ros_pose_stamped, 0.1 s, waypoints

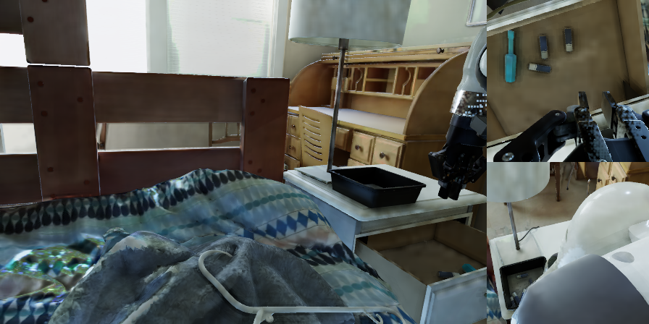R 390 -146 130, 8 3 -100, 66 75 7, 21. Camera 280 671 359, 63 -73 -25, -75 -66 4
pose: {position: {x: 0.3896, y: -0.1461, z: 0.1298}, orientation: {x: 0.354, y: 0.934, z: 0.026, w: 0.033}}
gripper: {position: 0.0208}

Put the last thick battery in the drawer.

pose: {position: {x: 0.4264, y: -0.1243, z: 0.1773}, orientation: {x: 0.333, y: 0.941, z: 0.048, w: 0.048}}
gripper: {position: 0.0204}
